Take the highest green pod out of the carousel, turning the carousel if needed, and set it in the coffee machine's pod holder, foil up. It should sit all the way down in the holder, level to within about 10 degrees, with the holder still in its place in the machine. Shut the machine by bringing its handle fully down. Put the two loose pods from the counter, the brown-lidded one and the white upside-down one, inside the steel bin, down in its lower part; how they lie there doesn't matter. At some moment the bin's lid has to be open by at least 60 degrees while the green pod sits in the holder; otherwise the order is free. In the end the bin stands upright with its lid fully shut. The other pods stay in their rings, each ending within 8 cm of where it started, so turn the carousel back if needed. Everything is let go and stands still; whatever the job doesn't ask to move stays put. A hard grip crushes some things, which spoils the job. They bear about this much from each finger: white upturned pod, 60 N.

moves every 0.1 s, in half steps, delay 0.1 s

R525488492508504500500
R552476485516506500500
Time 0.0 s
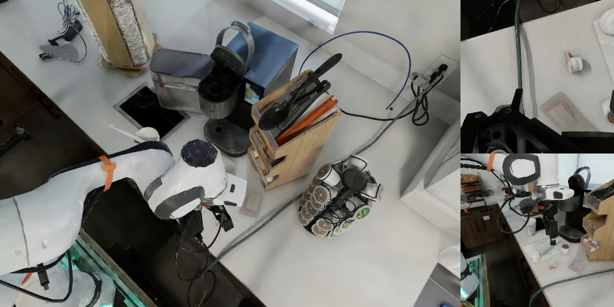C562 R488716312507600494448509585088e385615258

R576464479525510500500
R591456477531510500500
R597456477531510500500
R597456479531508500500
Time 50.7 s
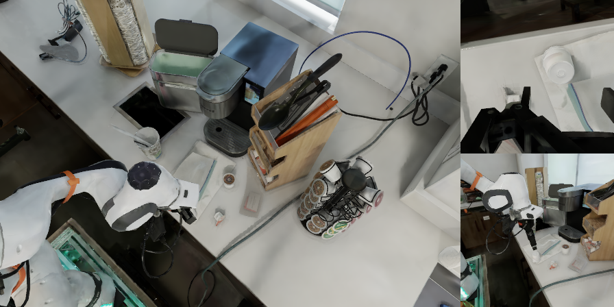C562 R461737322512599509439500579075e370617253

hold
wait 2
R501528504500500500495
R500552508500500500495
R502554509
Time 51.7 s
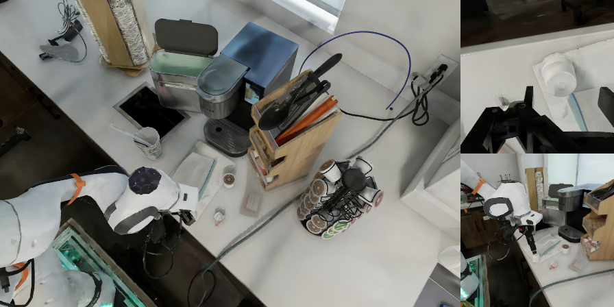C562 R460745323513599510438500579070e375616257

R510546511
R510538509
R510534509
R511532507
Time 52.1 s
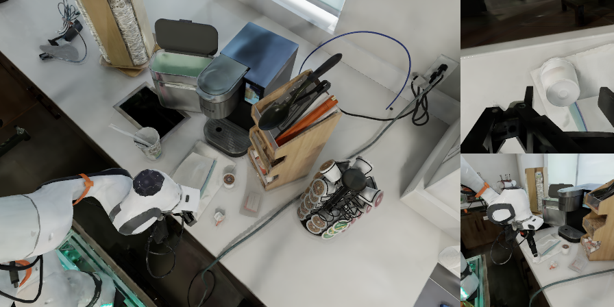C562 R460750324513599510438500579070e379615260

R511530507
R511530507
R509524506
R509520505
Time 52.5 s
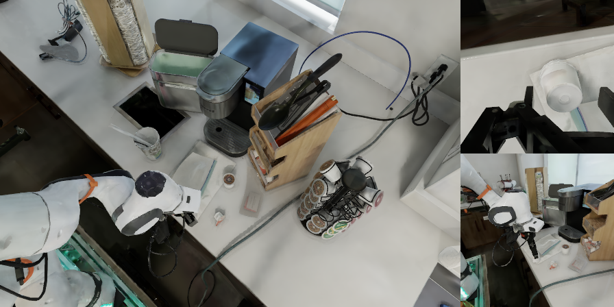C562 R460753324513599510438500579070e382615262

R509514505
R509510505
R509510505
R509508505
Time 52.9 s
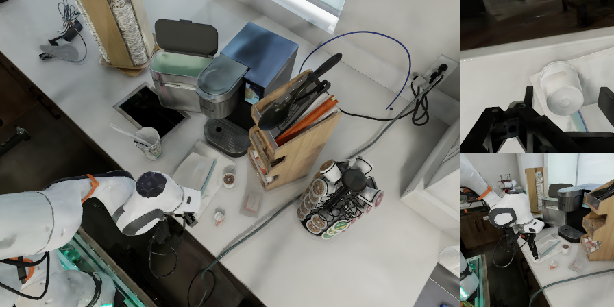C562 R460754324513599510438500579070e384615263

R507508504
R507506504
R505504505
R505500505
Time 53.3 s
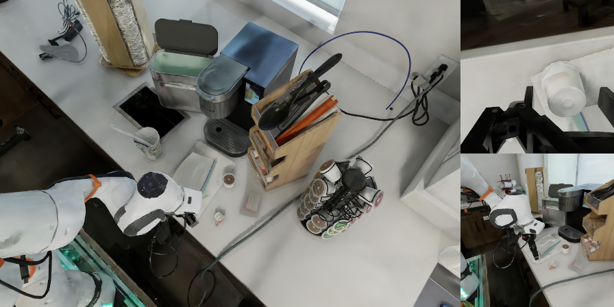C562 R461755324513599509439500579070e385615264

R503498503
hold
hold
hold
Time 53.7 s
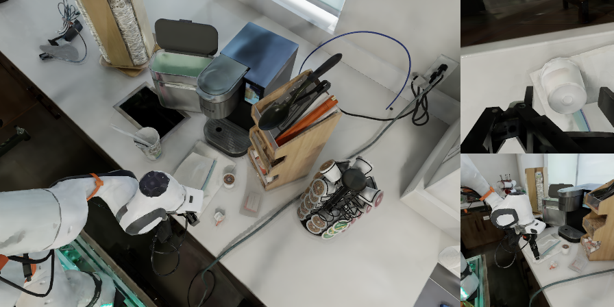C562 R462755325513599510439500579070e386615265

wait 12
R497500497499498502460
R497500497499498502460
R498498499500498500460
R500498500500498500460
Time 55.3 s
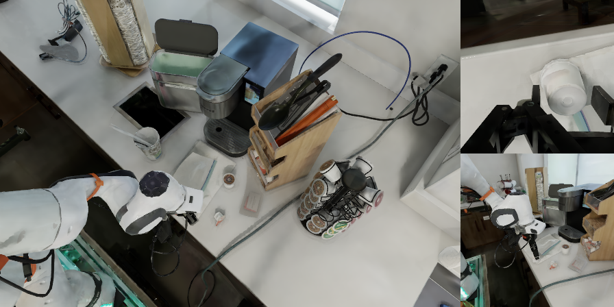C562 R461755325512599509439500579053e386615265

R500498500500498500460
R500498500500498500461
R500500500500498500467
R500500500500500500467
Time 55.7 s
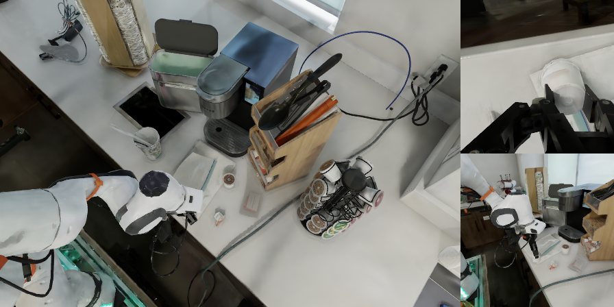C562 R461755325512599509438500579033e385615264

R500500500502500501467
hold
hold
hold
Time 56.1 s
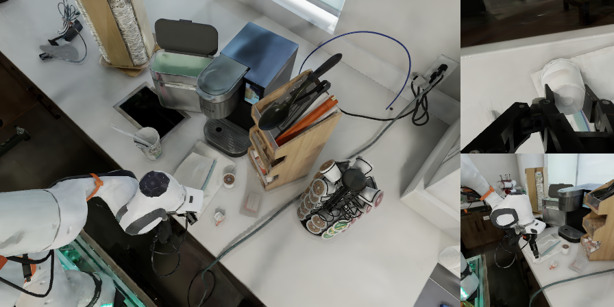C562 R462755324512599509438500578033e385615264

hold
R490452497
R485404494
R480360490
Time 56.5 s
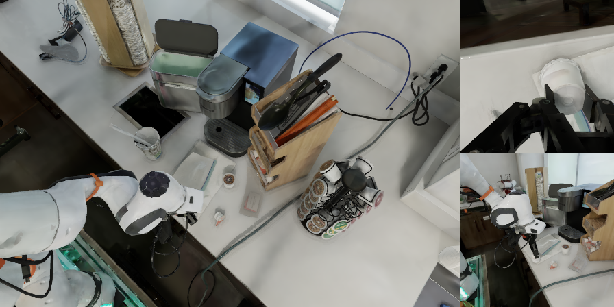C562 R461753324512599509438500578033e383615262

R478330490
R476322489
R473324491
R474338520502494499490
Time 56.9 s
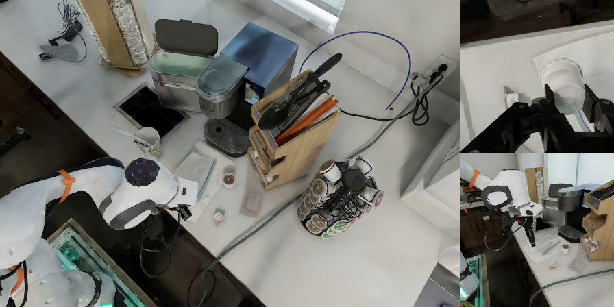C562 R458727322512599509438501578033e365618249

R475350547504490499490
R482390576504486499490
R488424590502484501490
R492454597499484502490
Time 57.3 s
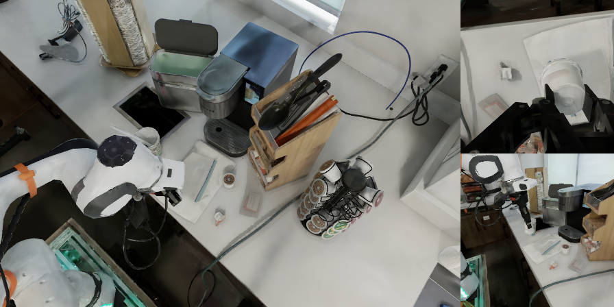C562 R454707329514598513433500574033e358621242

R497470603499484504490
R501478610499482504490
R503482613499482504490
R504482615499482504490
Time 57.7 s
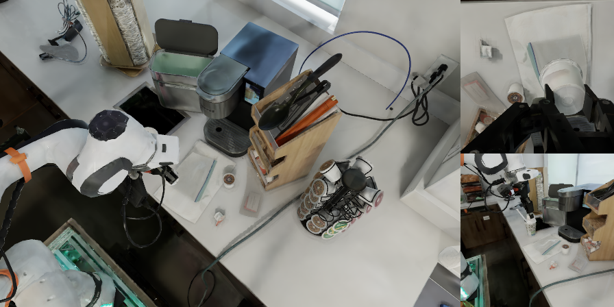C562 R452702340514598515427500568033e362620244

R504482617499482504490
R502482616499482504490
R502482616499482504490
R501484618499482504490
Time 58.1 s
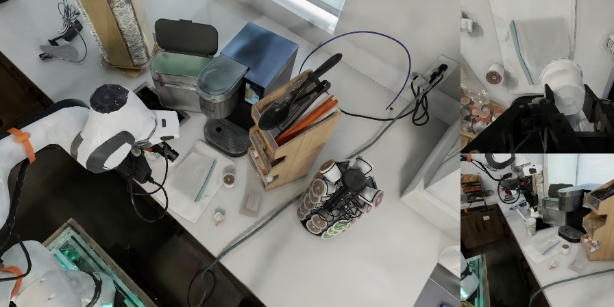C562 R451698354513598517421500561033e368617250

R501484618499482504490
R501486618501482504490
R501488620501482504490
R503488619499482504490
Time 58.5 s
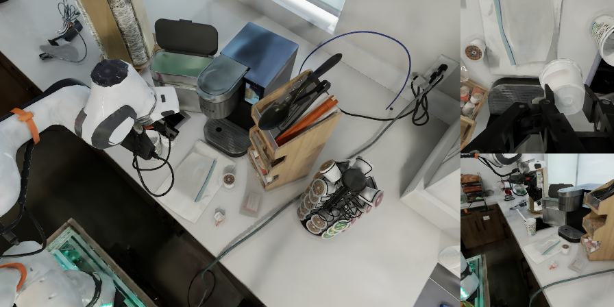C562 R450693369512597519415500552033e376616258

R503492621499484504490
R504494623499484502490
R508498622499484502490
R511502621498484501490
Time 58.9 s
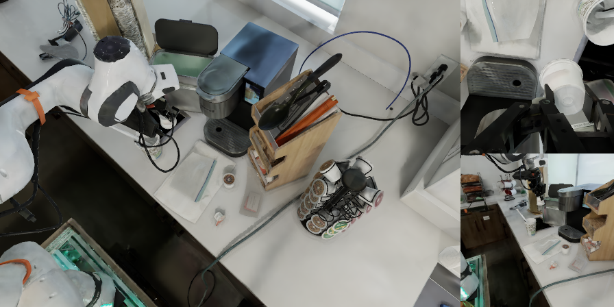C562 R448690384510597522411499545033e383615266

R515504622498484501490
R517506621496484499490
R519510623498484499490
R518514625498484499490
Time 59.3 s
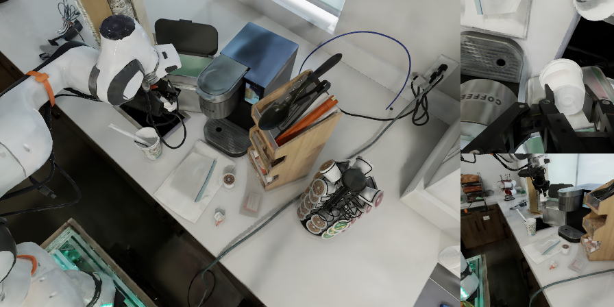C562 R448688396508597523408499539033e389616274

R519516623498486499490
R520520624498486499490
R520522626498486499490
R520524626498488501490
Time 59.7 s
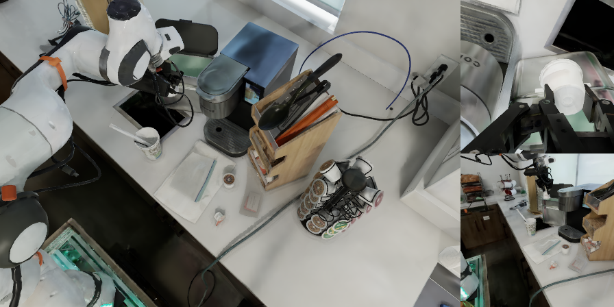C562 R448688413507597524405499530033e397620286

R522526626498488501490
R523528629498488499490
R524528627500488500490
R524536627500488500490
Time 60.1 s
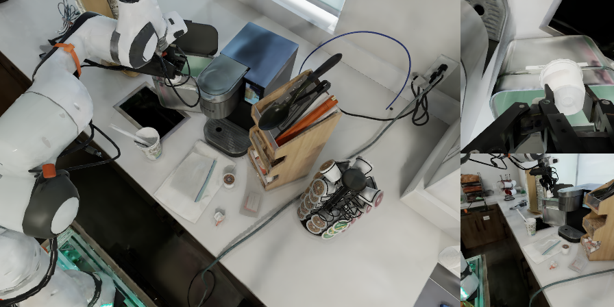C562 R449689427506597525403500524033e404627298

R524544625499490502490
R526548619498490501490
R527570600496494501490
R531588585495496503490
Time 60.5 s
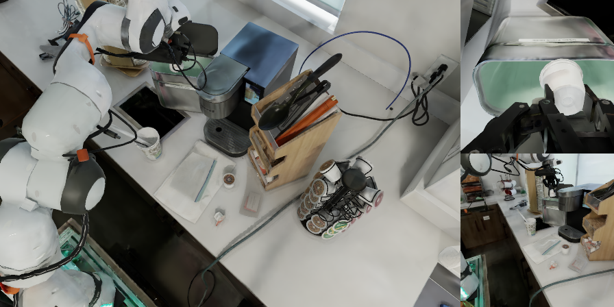C562 R450691439505597525402500519033e409636309

R533608563493500502490
R533616548491500502490
R529620537489502501490
R527620530487502501490
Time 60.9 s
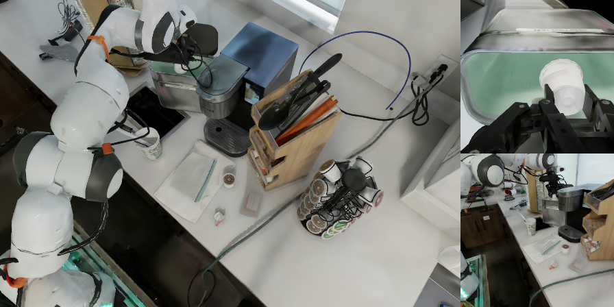C562 R453705446502598521401499517033e413647319

R524620527487502501490
R522620525485502500490
R521622522485502500490
R521622522488502499490
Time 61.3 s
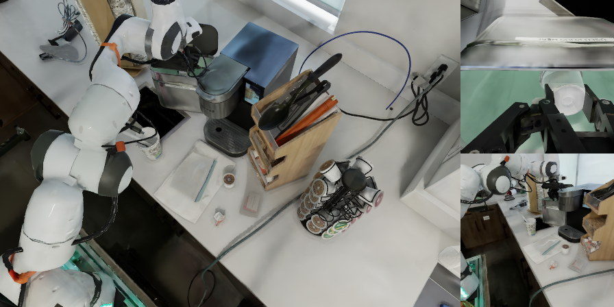C562 R454719448501599514401498517033e414656325

R520594520492502498490
R518588517494502498490
R517580513
R516578510494502498490
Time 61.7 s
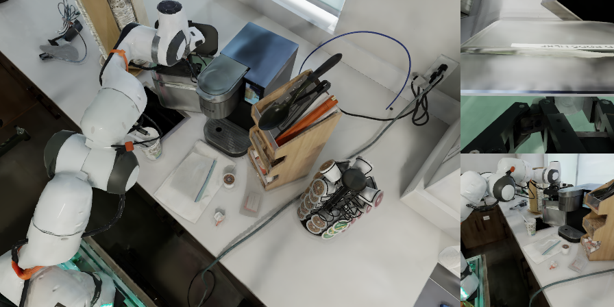C562 R454730449500599511401498516033e415663329

R516568510
R515566512
R514562510
R514558510
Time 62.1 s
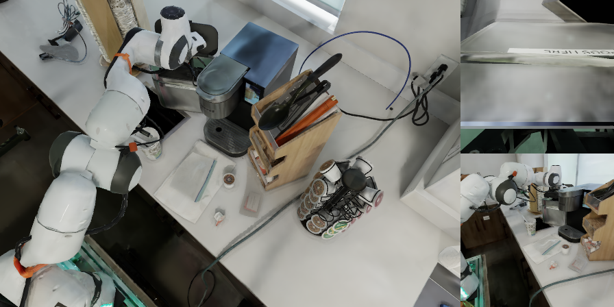C562 R454736450499600509401498516033e415667330

R514554510
R516552510
R515552512
R517554513
